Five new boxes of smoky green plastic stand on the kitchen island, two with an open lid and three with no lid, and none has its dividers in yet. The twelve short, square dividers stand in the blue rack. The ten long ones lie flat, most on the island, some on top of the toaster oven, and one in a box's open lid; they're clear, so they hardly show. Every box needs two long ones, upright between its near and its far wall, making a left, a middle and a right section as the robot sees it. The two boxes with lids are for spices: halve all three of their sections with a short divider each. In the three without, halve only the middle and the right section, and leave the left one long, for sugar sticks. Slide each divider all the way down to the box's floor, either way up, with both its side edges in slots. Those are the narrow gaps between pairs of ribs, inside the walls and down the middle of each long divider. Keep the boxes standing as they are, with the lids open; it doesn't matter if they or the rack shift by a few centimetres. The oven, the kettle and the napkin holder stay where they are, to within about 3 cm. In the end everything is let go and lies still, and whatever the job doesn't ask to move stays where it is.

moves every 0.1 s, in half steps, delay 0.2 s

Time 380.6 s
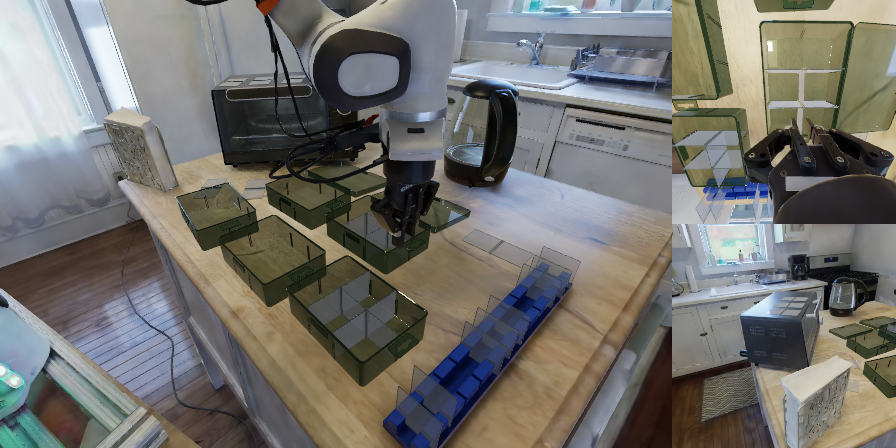C533 R524587370501600500578500563022e426457347

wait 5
R498488499
R498476499
R501444498
R504412495
R520406477
R537410457
R532436454494498504500
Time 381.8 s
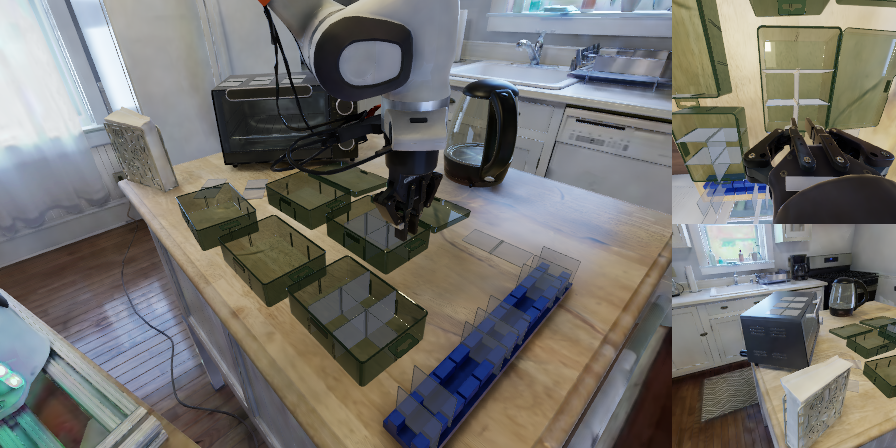C533 R526581371502600502578497563022e425455346

R543466445494496504500
R553486441492496504500
R566498437492496504500
R556504451492498506500
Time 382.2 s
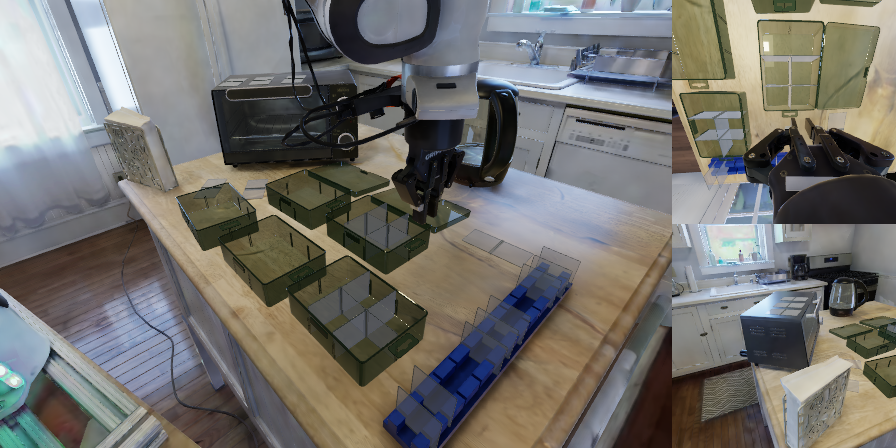C533 R532573365502600503577496563022e426455343

R562508451494498506500
R568508452494498504500
R578506447494498504500
R562504459496498505500
